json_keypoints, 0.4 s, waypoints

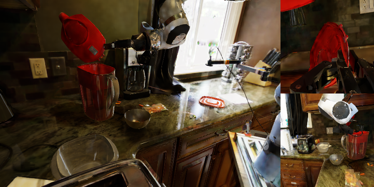R 681 53 357, 73 67 -12, -66 74 12, 13. Camera 343 594 413, 31 -87 -37, -94 -35 4
{"arm": {"points": [593.4, -27.3, 372.4, 692.3, 40.7, 355.5, 670.3, 65.4, 359.4]}}

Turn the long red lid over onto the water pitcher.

{"arm": {"points": [577.8, -49.0, 336.1, 677.0, 19.0, 341.4, 665.0, 32.9, 349.5]}}
